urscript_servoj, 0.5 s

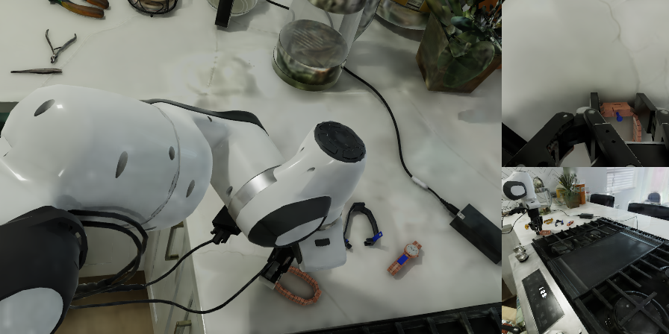R joints 31 14 -41 -121 13 133 63, 565 -81 12, 1 0 -100, 99 17 1, 41. Camera 75 -217 869, 56 28 -78, 64 -74 20
servoj([0.5473, 0.2456, -0.7094, -2.1201, 0.2234, 2.3174, 1.0978])
rq_move(137)

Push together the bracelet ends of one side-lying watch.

servoj([0.5496, 0.2391, -0.7125, -2.1149, 0.2162, 2.3067, 1.1028])
